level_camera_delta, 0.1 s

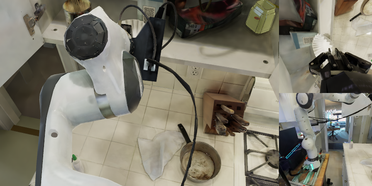R -32 480 531, 14 71 69, -14 70 -70, 25. Camera 985, 0 78 63, 100 0 0

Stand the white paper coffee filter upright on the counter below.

R505501501502500500483
